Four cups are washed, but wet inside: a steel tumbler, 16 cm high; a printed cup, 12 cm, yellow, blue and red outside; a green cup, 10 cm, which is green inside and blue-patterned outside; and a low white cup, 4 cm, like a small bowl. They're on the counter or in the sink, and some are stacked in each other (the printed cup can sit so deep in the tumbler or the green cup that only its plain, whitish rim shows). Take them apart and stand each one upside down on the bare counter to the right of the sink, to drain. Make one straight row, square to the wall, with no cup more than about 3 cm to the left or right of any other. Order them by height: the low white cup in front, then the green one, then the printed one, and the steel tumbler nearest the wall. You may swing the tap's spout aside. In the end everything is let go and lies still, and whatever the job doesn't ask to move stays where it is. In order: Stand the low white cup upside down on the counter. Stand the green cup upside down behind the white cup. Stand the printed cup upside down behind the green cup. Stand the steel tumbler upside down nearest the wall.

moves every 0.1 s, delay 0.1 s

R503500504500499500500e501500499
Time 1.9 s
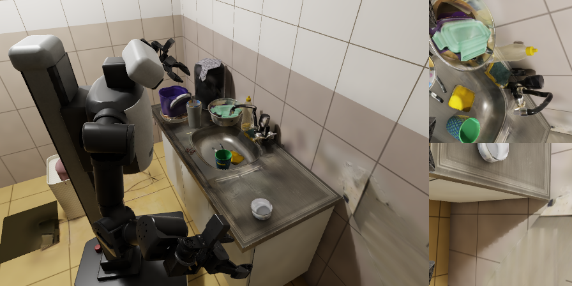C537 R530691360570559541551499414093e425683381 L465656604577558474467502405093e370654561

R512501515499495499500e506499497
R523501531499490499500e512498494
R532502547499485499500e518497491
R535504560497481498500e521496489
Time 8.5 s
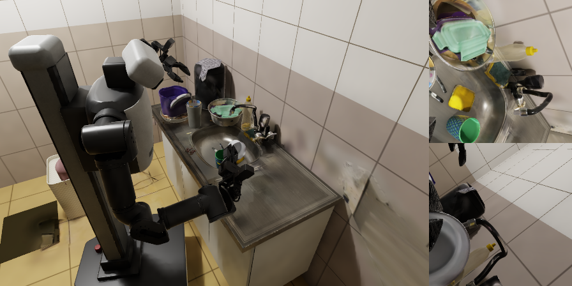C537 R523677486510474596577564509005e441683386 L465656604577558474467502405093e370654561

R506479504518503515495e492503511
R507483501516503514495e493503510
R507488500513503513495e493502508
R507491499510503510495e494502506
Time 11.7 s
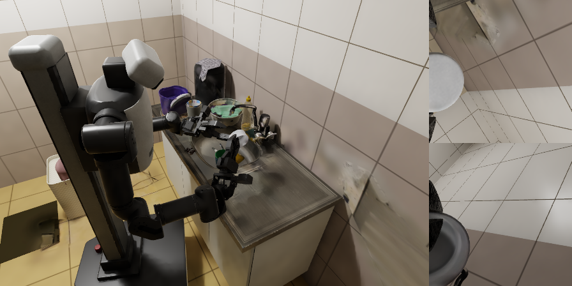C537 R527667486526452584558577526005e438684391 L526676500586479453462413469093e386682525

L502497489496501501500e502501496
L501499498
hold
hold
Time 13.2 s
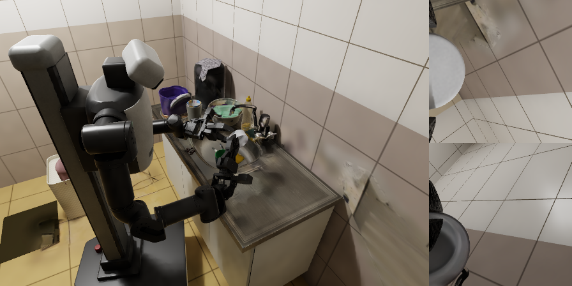C537 R527667486526452584558577526005e440683387 L534674492589484457467413463093e390682528

Re506497488 L501500496501501500460
R499502501 L501500500501500500460
L501500501500500500460
L501500501500500500460
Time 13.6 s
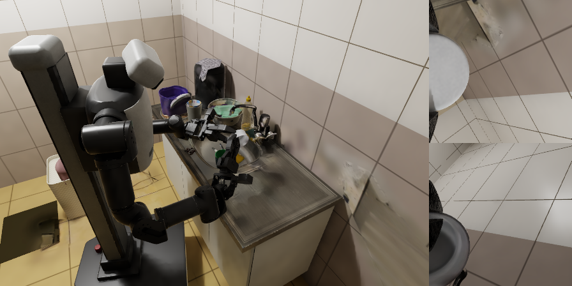C537 R528667486526452584559577526005e441683385 L534674491589484456467413463083e391682530

L501500500500500500460
R499500500500500500540 L500499500
R499500500500500500540 L500499501
R501498498500500500540 L499496503
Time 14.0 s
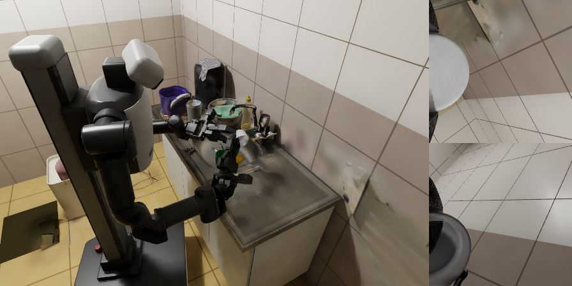C537 R527667487525452584558577526029e441683385 L534674491589484456467413463083e391682531

R504496494500501500540 L498494504e499496515
R505493492500500500540e507495487 L497490506e498494519
R506491490500500500540e508494484 L495489506
R506490490500501499526 L494486508
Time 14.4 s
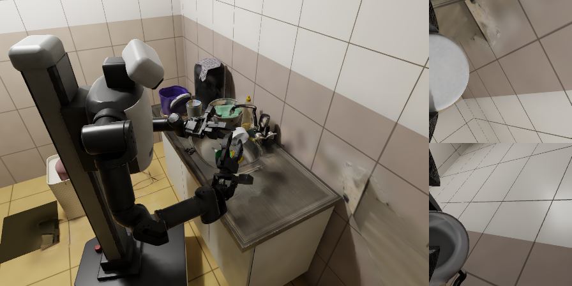C537 R528665484526452584558577527078e442682382 L533670493589484457467413463083e390681535

R505489490500501499514 L494486510
R509487484 L492485515
R512485479 L490485520
R514482476 L489485523
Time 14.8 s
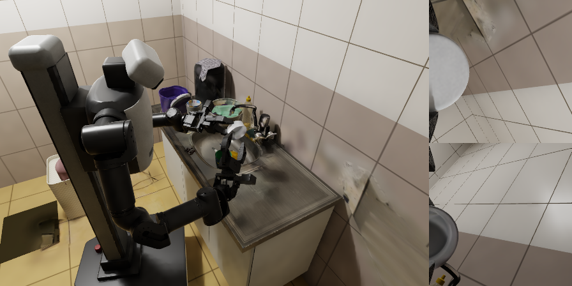C537 R531661479525452584558577527092e444680377 L531664499589484456466413464083e388678539

R513482476 L488485522
R513482476 L488485522
R513482477 L489485522
R509489486 L493491513
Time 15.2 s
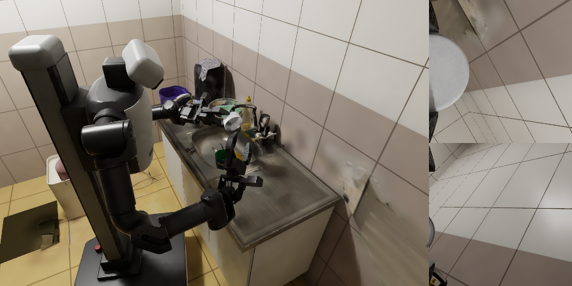C537 R535654470525452584558577527092e446678373 L526658508589484456467413464083e384675544

R504495494 L497497504
L499501499
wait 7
L500504494501501501490e501501498
L502518479505503504490e506505494
